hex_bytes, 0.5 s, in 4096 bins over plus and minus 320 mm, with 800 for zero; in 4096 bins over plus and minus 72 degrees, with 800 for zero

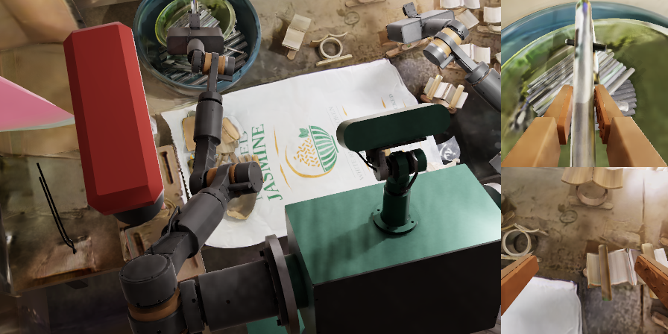R 406 1361 921, -22 78 58, 94 0 34, 72. L -153 1385 922, -10 65 76, 99 8 6, 15. Camera 1524, 0 94 35, 100 0 0

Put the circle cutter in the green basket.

8008008008008008000187F080381B7FF8128028FB
